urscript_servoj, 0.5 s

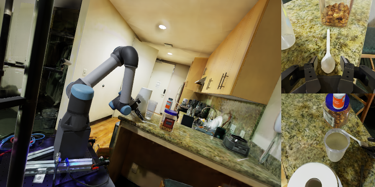R joints -183 -54 136 -219 -116 22, 535 -5 40, 63 -47 -62, -59 -80 0, 50. Camera -222 -683 368, 69 71 -12, 71 -64 28
servoj([-3.2021, -0.9360, 2.3745, -3.8284, -2.0160, 0.3793])
rq_move(106)

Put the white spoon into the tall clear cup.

servoj([-3.2015, -0.8838, 2.3680, -3.8756, -2.0120, 0.3833])
rq_move(108)
